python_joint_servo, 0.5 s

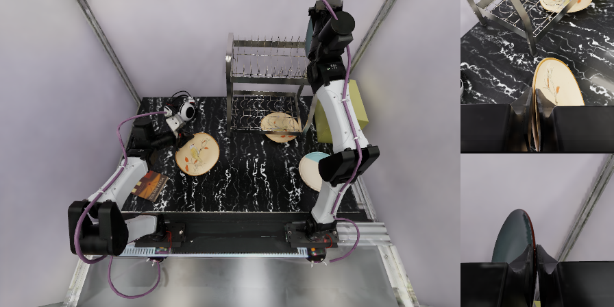R joints 10 112 130 7 24 -33, 551 -288 578, 89 -24 39, -38 -85 35, 5. L joints -2 71 43 5 48 25, 345 180 212, 59 -76 -26, -80 -58 -13, 5. Camera -119 10 853, 51 1 -86, 0 -100 -1
right.servo_j([0.181, 1.961, 2.272, 0.119, 0.411, -0.576])
right.gripper.move(0.005)
left.servo_j([-0.042, 1.240, 0.753, 0.082, 0.834, 0.433])
left.gripper.move(0.005)

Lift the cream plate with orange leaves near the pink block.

right.servo_j([0.180, 1.974, 2.272, 0.165, 0.369, -0.625])
right.gripper.move(0.000)
left.gripper.move(0.000)
